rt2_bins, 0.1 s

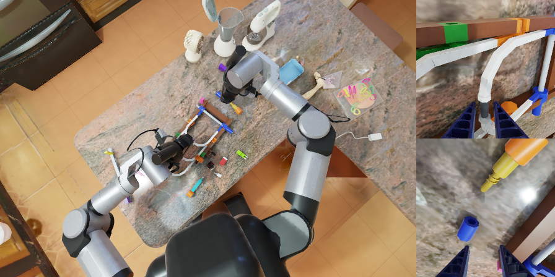R 509 -291 63, 12 11 -99, -80 60 -3, 33. L 381 -83 55, 24 -49 -84, 37 -75 55, 21. Camera 223 -84 960, 15 -7 -99, -43 -90 0

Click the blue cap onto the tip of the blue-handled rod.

0 131 128 128 130 128 113 171 128 128 128 128 128 128 201
